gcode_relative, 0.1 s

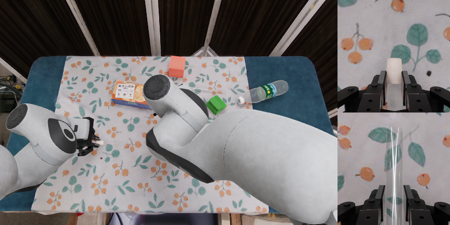R 503 -44 103, 11 -17 -98, -86 -52 0, 19. L 410 269 70, 3 -26 -96, -100 -5 -2, 15. Camera 235 -23 852, 36 1 -93, 2 -100 0

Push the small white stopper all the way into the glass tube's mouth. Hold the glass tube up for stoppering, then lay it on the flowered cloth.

T1 G91 G1 X-2.2 Y4.8 Z3.1 A-0.2 B0.1 C10.1 S0.4
T2 G91 G1 X6.7 Y-10.0 Z6.7 A-0.2 B-0.1 C-0.8 S0.3
